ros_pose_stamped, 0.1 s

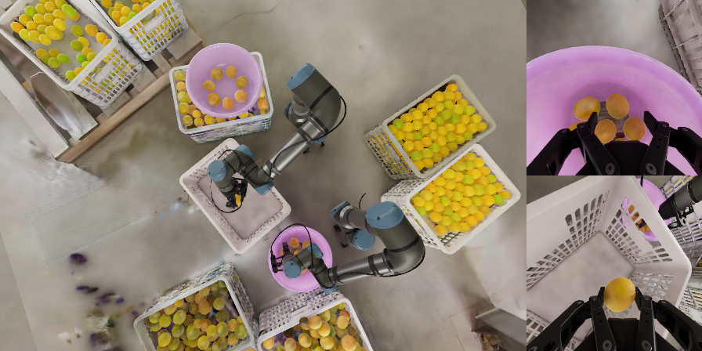R 528 -124 274, -1 45 -90, 45 80 39, 58. L 397 260 80, 0 -1 -100, -17 -98 1, 88. Camera 403 -102 1473, -4 -7 -100, -93 37 1
right_pose: {position: {x: 0.5281, y: -0.1237, z: 0.2739}, orientation: {x: -0.222, y: -0.948, z: -0.221, w: 0.058}}
right_gripper: {position: 0.0583}
left_pose: {position: {x: 0.3969, y: 0.2598, z: 0.0800}, orientation: {x: 0.996, y: -0.087, z: 0.001, w: 0.003}}
left_gripper: {position: 0.0876}

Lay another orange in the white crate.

right_pose: {position: {x: 0.5323, y: -0.1184, z: 0.2682}, orientation: {x: -0.212, y: -0.950, z: -0.224, w: 0.056}}
right_gripper: {position: 0.0190}
left_pose: {position: {x: 0.3969, y: 0.2597, z: 0.0802}, orientation: {x: 0.996, y: -0.087, z: 0.000, w: 0.004}}
